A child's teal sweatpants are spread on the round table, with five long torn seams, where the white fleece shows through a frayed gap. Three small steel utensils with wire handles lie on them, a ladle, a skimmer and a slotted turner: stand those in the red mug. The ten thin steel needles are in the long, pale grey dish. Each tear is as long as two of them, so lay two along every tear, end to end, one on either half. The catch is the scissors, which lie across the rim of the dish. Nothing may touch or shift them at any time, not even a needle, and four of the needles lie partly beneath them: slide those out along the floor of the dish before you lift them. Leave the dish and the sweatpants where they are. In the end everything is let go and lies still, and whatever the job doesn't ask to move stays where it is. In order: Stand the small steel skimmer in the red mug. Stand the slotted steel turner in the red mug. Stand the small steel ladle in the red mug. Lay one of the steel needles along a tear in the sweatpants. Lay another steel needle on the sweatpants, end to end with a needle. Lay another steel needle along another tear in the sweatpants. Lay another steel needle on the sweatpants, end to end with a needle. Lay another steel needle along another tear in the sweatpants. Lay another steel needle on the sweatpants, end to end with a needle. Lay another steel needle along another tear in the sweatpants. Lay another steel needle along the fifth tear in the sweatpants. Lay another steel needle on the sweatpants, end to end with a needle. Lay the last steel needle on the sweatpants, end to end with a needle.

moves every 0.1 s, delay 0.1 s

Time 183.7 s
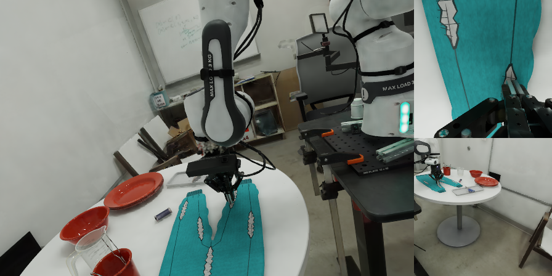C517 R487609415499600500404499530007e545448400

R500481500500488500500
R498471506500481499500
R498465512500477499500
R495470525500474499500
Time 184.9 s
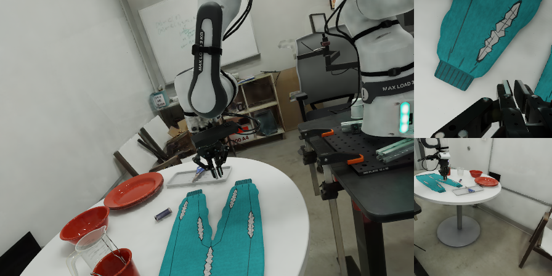C517 R481595435499600498406498466012e550441415

R479509539501473498500
R479510540501473498500
R478511540501473498500
R478512540501472498500
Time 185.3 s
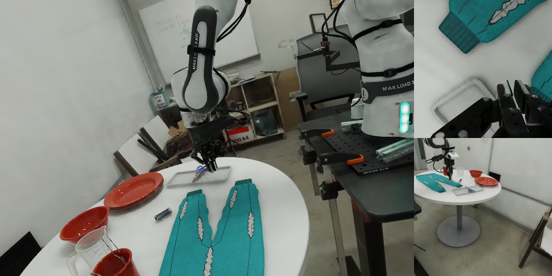C517 R477594446499600497419498442012e549442422

R478512541501472498500
R479512541501472498500
R479512539501474498500
R483513530502481498500
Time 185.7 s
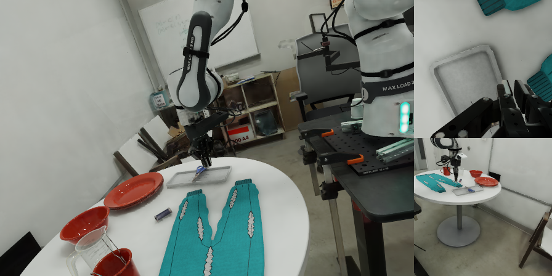C517 R473593457500600497438497422012e548445428

R484513526502483498500
R485513522502484498500
R486513521501485498500
R487512520501487498500
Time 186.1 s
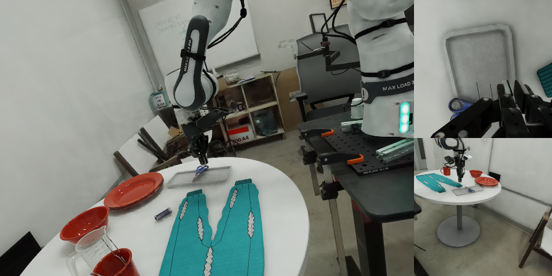C517 R470593464500600497452498412012e547448433

R490512518501491498500
R491514515502493498500
R492517512502494498500
R492518511502494498500
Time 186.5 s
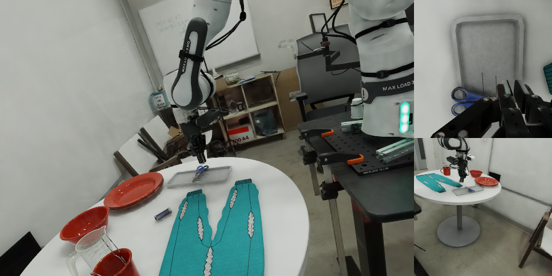C517 R468593468501600497459497409012e547449435

R492519512502494498500
R492519513502495498500
R493517511502496498500
R494515509502497498500
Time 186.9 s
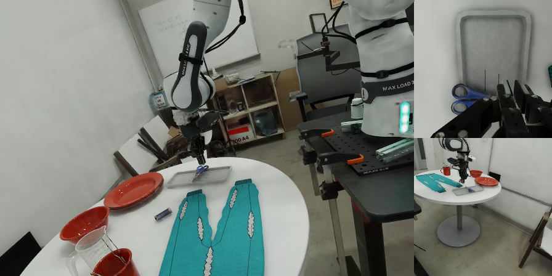C517 R467595469501600497463498407012e546451436

R495513507502498498500
R495512506
R496512506
R496511505
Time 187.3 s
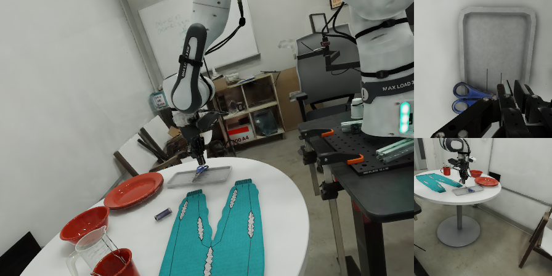C517 R467596470502600498465498406012e545452437

R497508503
R498505502
hold
R500498499
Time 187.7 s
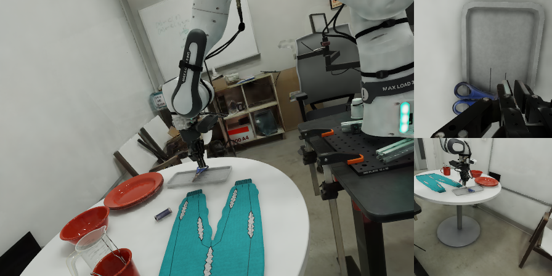C517 R466599471503600499466500406012e543455438

R501497499
R501497499
R502497499
R502497499
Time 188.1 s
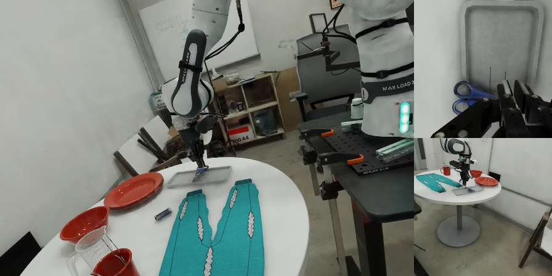C517 R465599472503600499465500406012e543455438

R502497499
R502498499
R502497499
R502498499
R502498499
R502498499
R502499499
R502500499
R502500499
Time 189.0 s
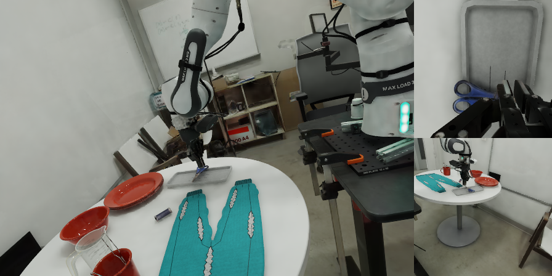C517 R465599472503600499465500406012e543455438

hold
hold
hold
hold
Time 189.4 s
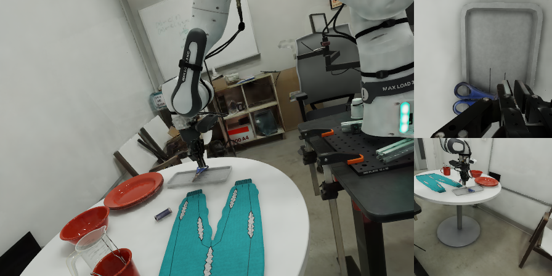C517 R466599471503600499465500406012e544455438

hold
R500507500
R501513499
R501521499
R499525500
R497527501
R495527502
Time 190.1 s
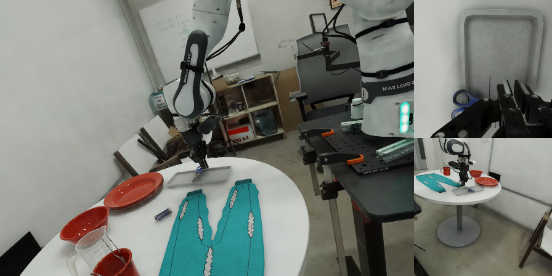C517 R468602470504600498465500406012e543455438

R493524503
R492521503
R490519504
R489517504
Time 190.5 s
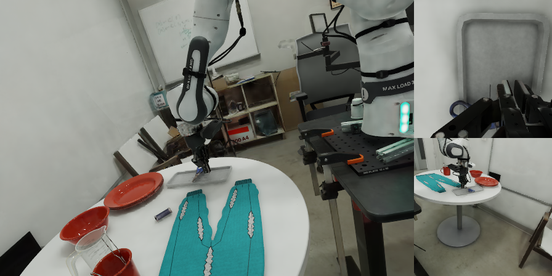C517 R469606470504600498465500406012e542458439

R489517505
R488516505
R489515505
R488514505
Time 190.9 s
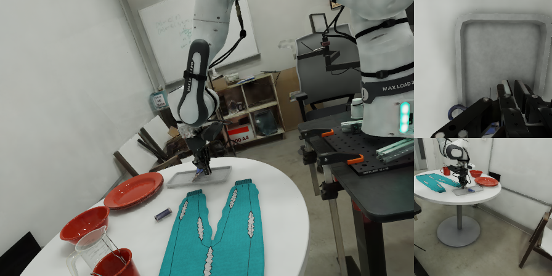C517 R469608470504600498465500406012e541459439

R489513505
R489512505
R489512505
R489511505
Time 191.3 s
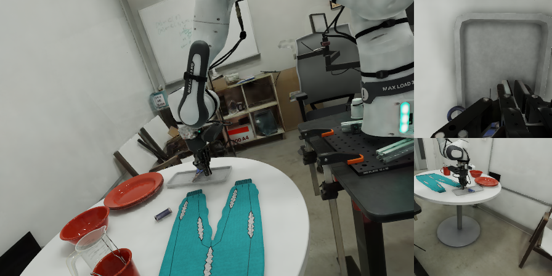C517 R469609470504600498465500406012e541460439

R489511505
R491510504
R493508503
R496504502
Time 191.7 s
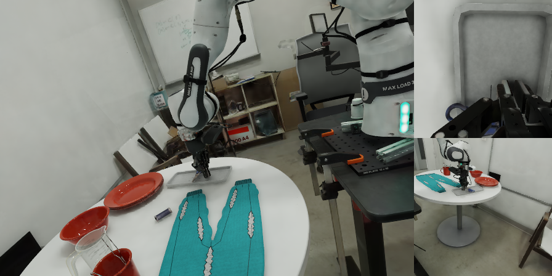C517 R467611471503600499465500406012e540462439

R498502501
hold
R502502499
R502502499
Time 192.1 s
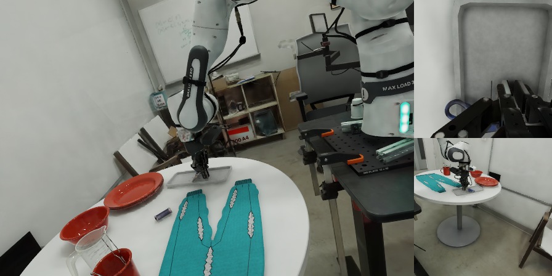C517 R466611471502600499465500406012e539463439

R502502499
R502502499499500500488
R502502499499500500488
R502502499499500500490
R503501501
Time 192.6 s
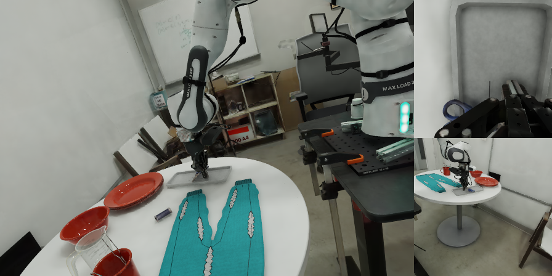C517 R466611471502600499466500406001e539463440

R503501501
R503501501
R503501501
R503501501
R503501501
R503501501
R503501501
R503501501
R503501501
R503501501
R503501501
R503501501
R503501501
R503501501
R504500501
R506499500
R509498499
R511497498
R514497497
R517495496
R520494495
R522493494
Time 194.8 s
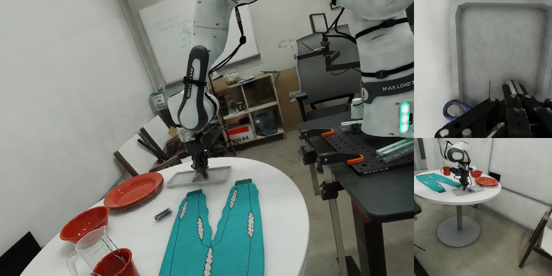C517 R466611471501600499465500406001e539463440

R524492493
R525491492
R525491491
R524490491
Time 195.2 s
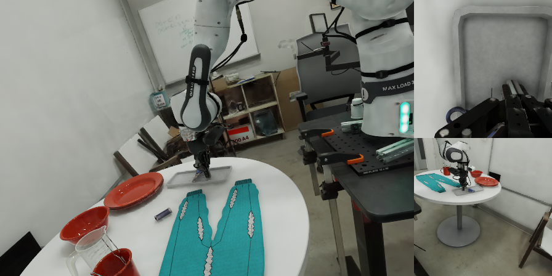C517 R469611470501600499465500406001e540461440

R521490492
R517490493
R514489494
R513489494
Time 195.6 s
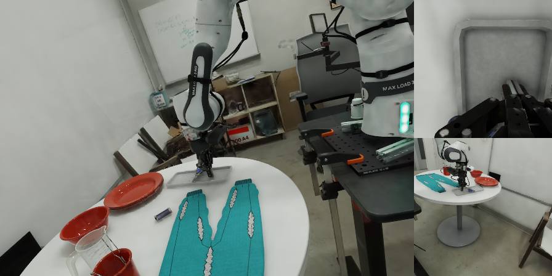C517 R471611470502600499465500406001e541460440

R500500500500500500500
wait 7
R502488499
R505477498
R508461487500503500500
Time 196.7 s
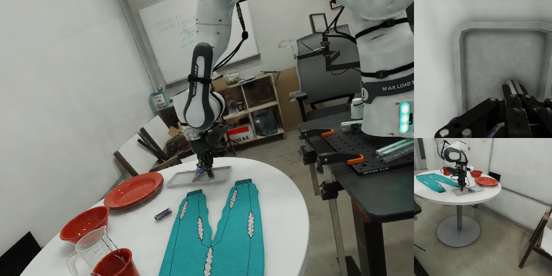C517 R471611469502600499465500406001e541459439

R512446476500505500500
R513452461500510499500
R513463449499514498500
R512476444499517498500
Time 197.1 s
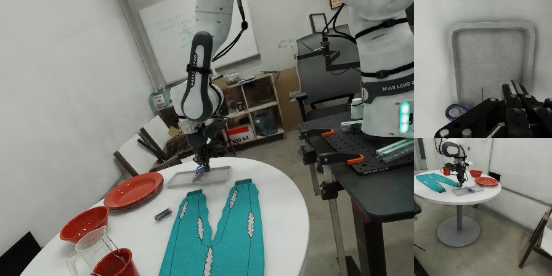C517 R470602464500600499460499408001e544453436

R512485457500514497500
R511489460500514498500
R508490461501515498500
R507489457501517499500
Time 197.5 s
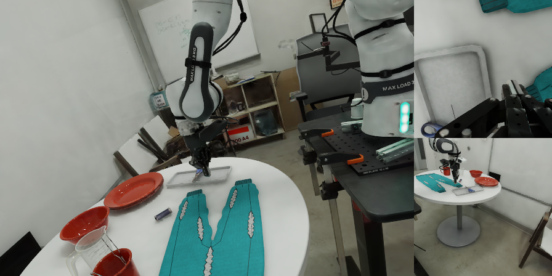C517 R471600450501600498448499414001e544449428

R506489465501514500500
R505488462501515500500
R505488462501516500500
R504488458501517500500
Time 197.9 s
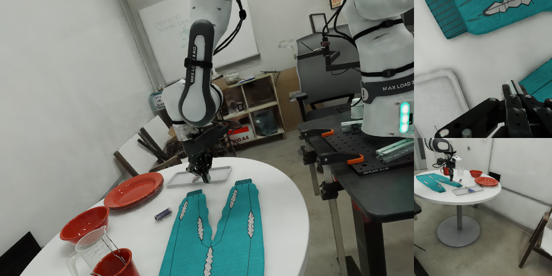C517 R471601438502600498437499422001e544449422

R504489465500514500500
R504489463500514500500
R504489462501516500500
R504489458501518500500
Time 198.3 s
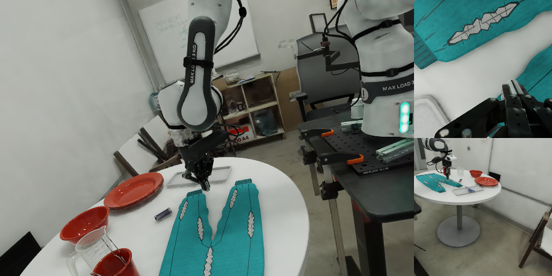C517 R470601426502600497427500432001e543448415

R504489465501514500500
R504490463501514501500
R504490463501516501500
R504490459500517500500
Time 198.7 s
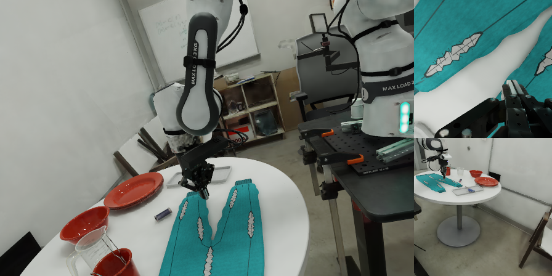C517 R469601414501600498418500443001e543448408

R504490466500514500500
R503491465500514500500
R502491463501516500500
R501492458501518500500
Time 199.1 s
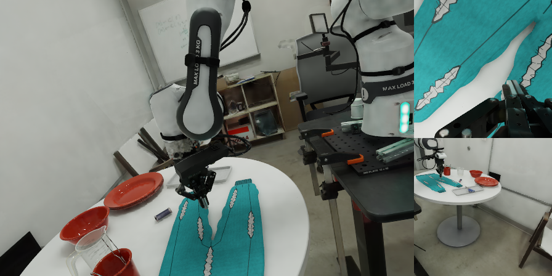C517 R469600402501600497411499454001e544448402

R500492465501514500500
R499493463500514500500
R497494463500516499500
R496495459500517499500
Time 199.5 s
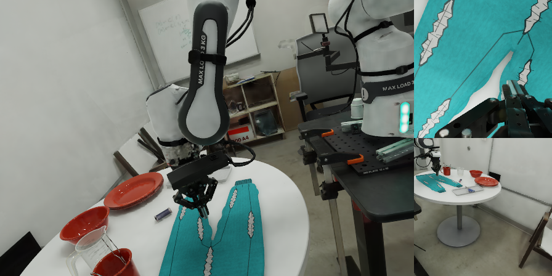C517 R469599390500600497406499467001e545448395

R497496466500514499500
R498498463501514498500
R498499461501516498500
R497499457501518498500
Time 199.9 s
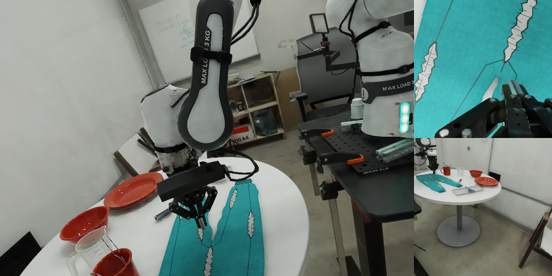C517 R468599378498600497402498480001e547449389

R497499465500514498500
R497499463500514498500
R497498462500515498500
R496498459500517498500
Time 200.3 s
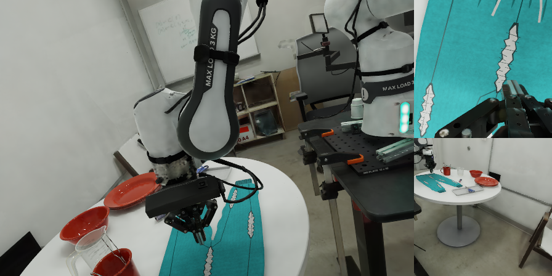C517 R467599366498600497400498494001e548451383

R497498465501514498500
R498505470501512498500
R498511477501510497500
R498514482501508497500
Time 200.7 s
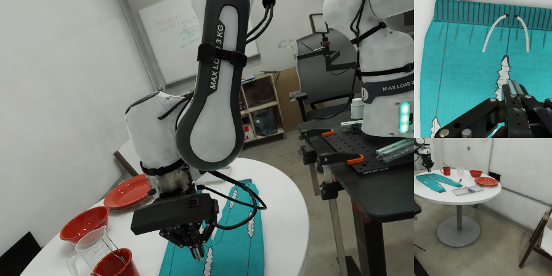C517 R467600355498600497400498506001e549454377

R497514486501507498500
R497513490501505498500
R498510493500504498500
R498509496500503499500
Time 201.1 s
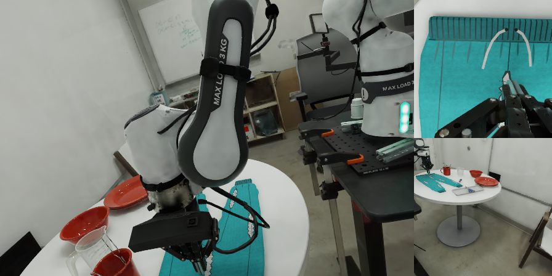C517 R466604352498600497401499511001e547458375

R499507497
R499505497
R498505497
R498506496
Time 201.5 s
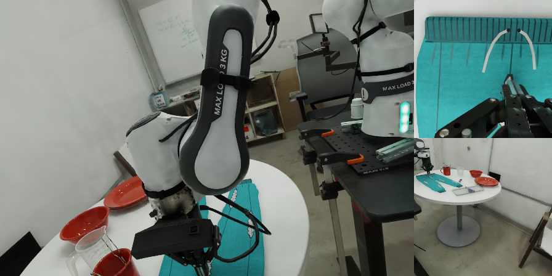C517 R467607352499600498401499512001e546460374

R497504496
R497502496
R497500496
R498498495
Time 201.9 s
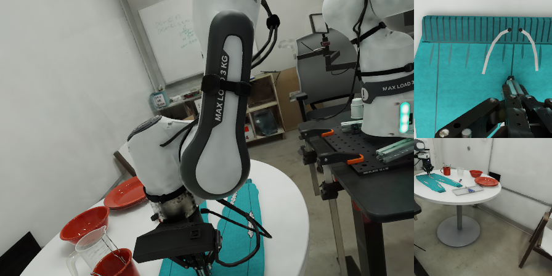C517 R467609352499600498401500512001e546461373

R498497496
R498498496
R500498497
R501499498
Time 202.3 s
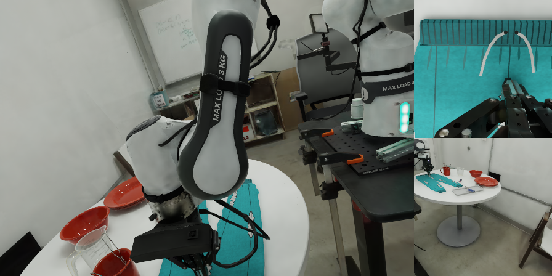C517 R466609351499600497401499513001e546462373

R502500499
hold
hold
hold
